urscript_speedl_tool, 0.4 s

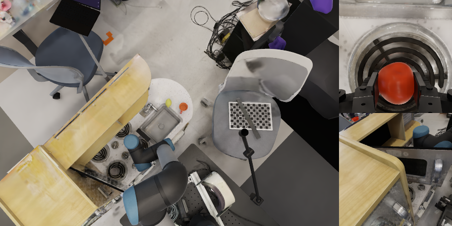R -201 1434 97, 0 100 0, 74 0 -67, 33. Camera 1483, -1 98 21, 100 1 0

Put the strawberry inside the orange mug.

speedl(in_tool([-0.001, 0.001, -0.060, 0.01, 0.01, 0.13]), a=5)
rq_move(254)
